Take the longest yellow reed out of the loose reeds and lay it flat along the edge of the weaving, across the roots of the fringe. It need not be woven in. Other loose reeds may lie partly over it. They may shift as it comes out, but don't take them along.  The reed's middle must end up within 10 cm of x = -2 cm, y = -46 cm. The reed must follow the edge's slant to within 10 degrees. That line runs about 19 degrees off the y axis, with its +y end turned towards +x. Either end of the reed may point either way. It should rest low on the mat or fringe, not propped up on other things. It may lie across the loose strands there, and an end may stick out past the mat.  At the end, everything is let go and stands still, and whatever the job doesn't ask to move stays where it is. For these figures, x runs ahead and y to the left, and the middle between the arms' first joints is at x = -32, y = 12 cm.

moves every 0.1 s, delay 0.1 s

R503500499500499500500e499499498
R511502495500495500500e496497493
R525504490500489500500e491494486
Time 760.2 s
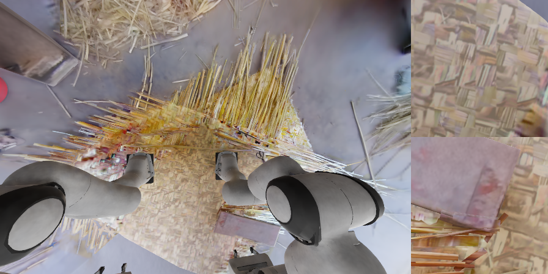C581 R567640103497600502400497500078e568552217 L412641104500600502400500499079e412553218

R543507484500481499500e487491475
R561512479501474499500e485487461
R577517476502468499500e486484448
R592523478502463499500e492482436
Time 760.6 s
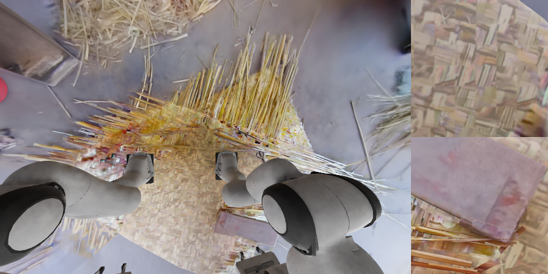C581 R578641101497600499401497483078e565551213 L412641104500600502400500499078e412553218

R606528483503459499500e500483428
R617533493503457500500e511486423
R626537505503454500500e523490423
R631540520503453500500e535494427
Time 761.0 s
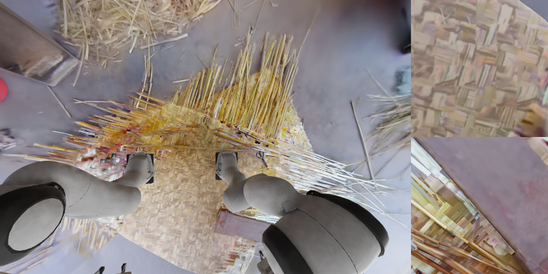C581 R609647098499600498416498446078e563547198 L412641104500600502400500499078e412553218

R631544535503452500500e546499434
R592534527503466500500e539501453
R588536536503467500500e545505460
R587537546502465500500e550508468
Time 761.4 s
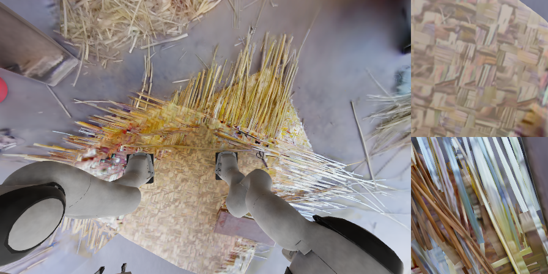C581 R644657108499600499447498415078e572546182 L412641104500600502400500499078e412553218

R594541564502460500500e556512474
R596546579502460500500e561515480
R586547584502462500500e562517487
R571545579502466500500e558518494
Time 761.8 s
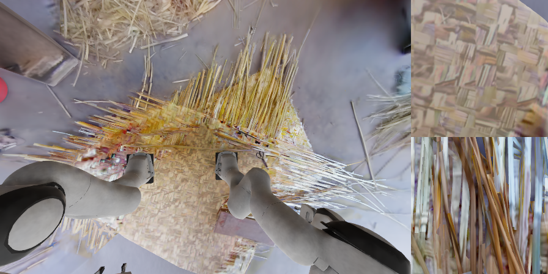C581 R670667128500600499482499402078e585549176 L412641104500600502400500499078e412553218

R554540566501471500500e551517500
R539532549501478500500e540515502
R525522529501485500500e528511502
R514513511501491500500e517507500
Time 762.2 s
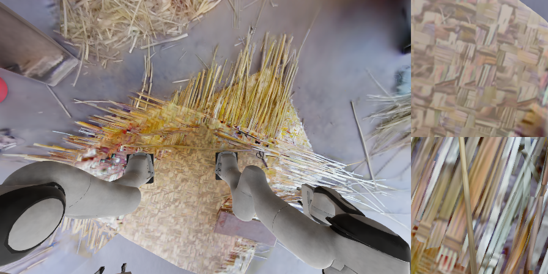C581 R686677151500600499511499401078e598553176 L412641104500600502400500499078e412553218

R507507500501496500500
R504504496
R503504497
R502504499
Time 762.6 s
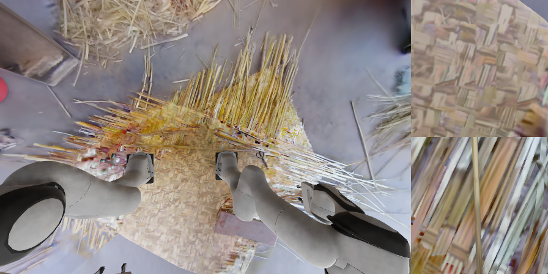C581 R688679152500600499515499401078e601554176 L412641104500600502400500499078e412553218

R502505501
R502505501
R502504501
R503503500
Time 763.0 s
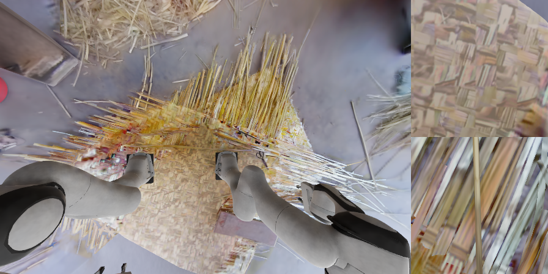C581 R688679152500600500516500401078e601554176 L412641104500600502400500499078e412553218

R502501500
hold
hold
hold
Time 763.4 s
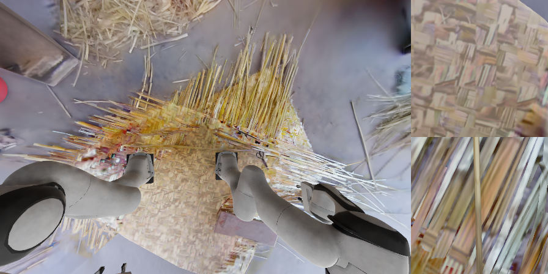C581 R689680152500600500516500401078e602554176 L412641104500600502400500499078e412553218

hold
R505520502500499500460
R512542503500498500460
R518570504500498500468
R523591505500497501490
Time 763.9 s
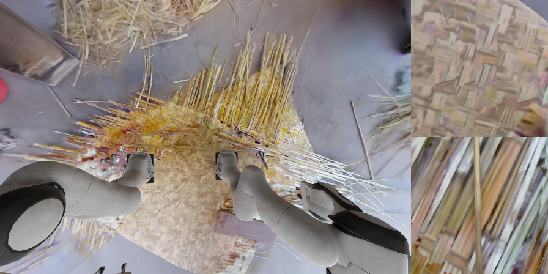C581 R690684152501600500517500401031e606557175 L412641104500600502400500499078e412553218

R524594504500498502508
R523588503500498502500
R519565501
R515542499
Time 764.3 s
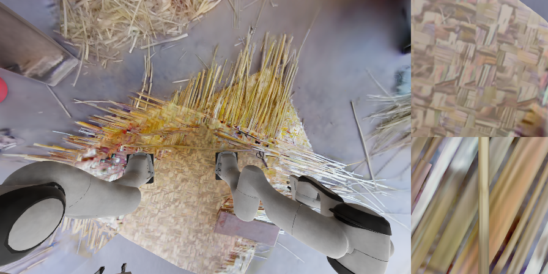C581 R695710154500600500519500402029e624570171 L412641104500600502400500499078e412553218

R510519498
R507503499
R504495500
R503494500
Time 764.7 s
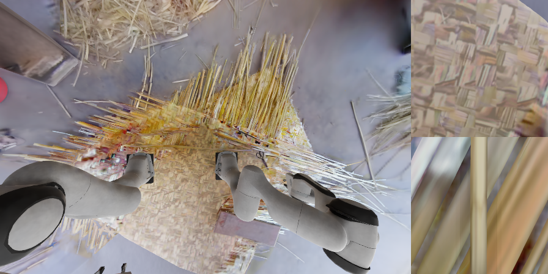C581 R697719154499600500519501402029e630578170 L412641104500600502400500499078e412553218

R501495501
R500495501
R499496501
R499496501
R499496501
R498497501
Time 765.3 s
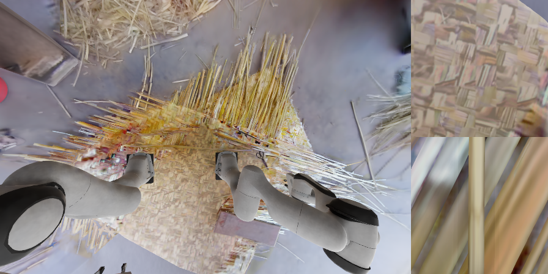C581 R698719154500600500519500402029e630578170 L412641104500600502400500499078e412553218

R498498501
R497499501
R497499501
R497500501
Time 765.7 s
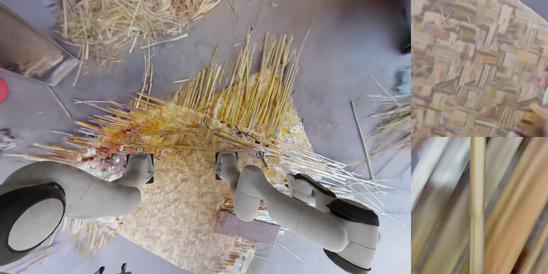C581 R699718154500600500520500402029e630578170 L412641104500600502400500499078e412553218

R497500501
R498500501
R498500501
hold
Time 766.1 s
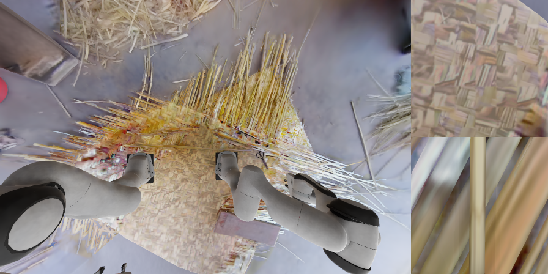C581 R698718154499600500519500402029e630577170 L412641104500600502400500499078e412553218

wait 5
R501506500
R500510500
R501514500
R501514499
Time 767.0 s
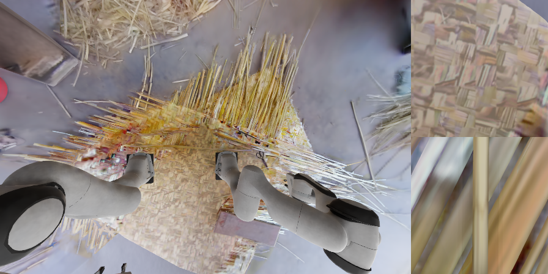C581 R697718154499600500519500402029e630577170 L412641104500600502400500499078e412553218

R503516499
R504518499
R505519499
R506519498
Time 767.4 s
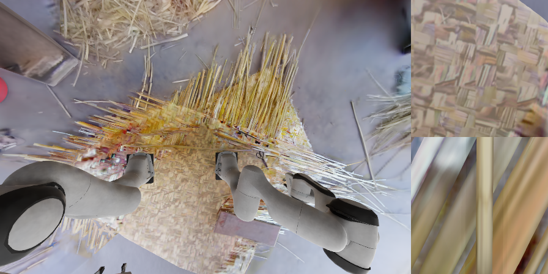C581 R696720154498600500519501402029e630578170 L412641104500600502400500499078e412553218

R506518498
R507516498
R508515498
R509513498
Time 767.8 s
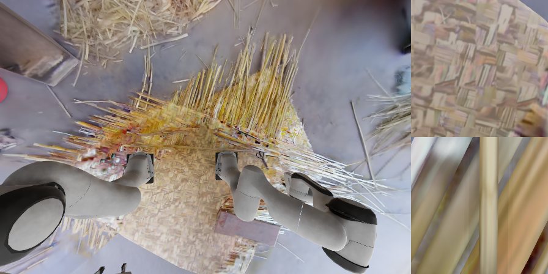C581 R696722154498600500519501402029e631579170 L412641104500600502400500499078e412553218

R509512497
R510511497
R510510497
R510510497
R510510497
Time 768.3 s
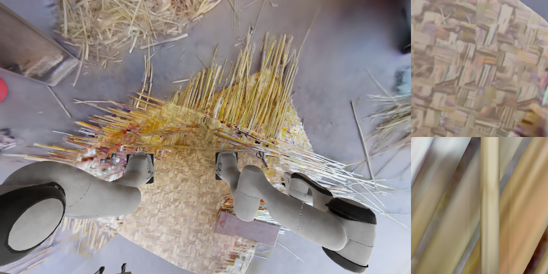C581 R696723154498600500519501402029e632580170 L412641104500600502400500499078e412553218

R509510497
R507509498
R504506499
R504506499
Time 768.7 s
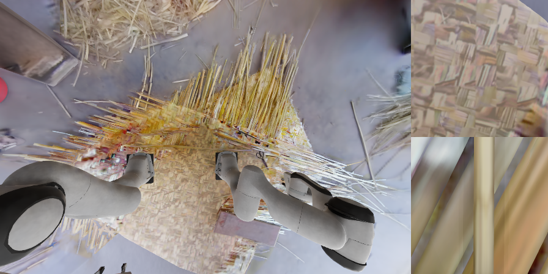C581 R697724154499600500519500402029e633581169 L412641104500600502400500499078e412553218

R504506499
R504506499
R504506499
R504506499
R504506499
R504506499
R504506499
R504506499
R504503499500499499495
R504500499500499499495
R504500499500499499474
R502500500500499500481
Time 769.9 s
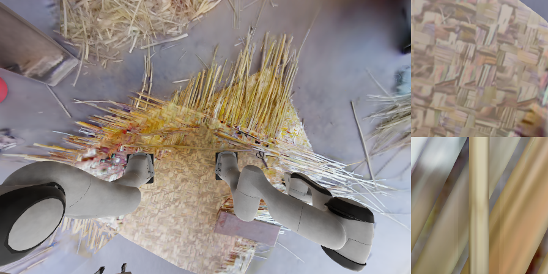C581 R698724154500600500519500402014e633581169 L412641104500600502400500499078e412553218

R501499500500499500491
R499497501500499500493
R499497500500499500493
R499497500500499500493
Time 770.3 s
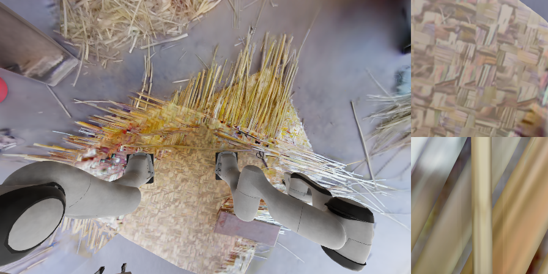C581 R698724154500600500519500402007e633581169 L412641104500600502400500499078e412553218

R499478501
R499459501
R499435501
R496416501
R491428502
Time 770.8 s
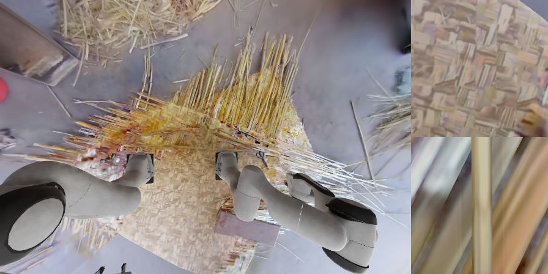C581 R700720153501600499519499402008e631579170 L412641104500600502400500499078e412553218

R485448504
R479472505
R478488506
R482495505
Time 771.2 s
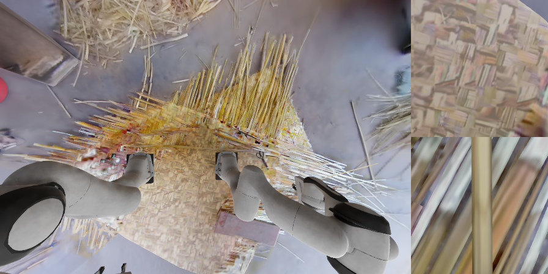C581 R702703153502600499519499402007e623569172 L412641104500600502400500499078e412553218

R488495503
R495494501
R499494499
R501496499
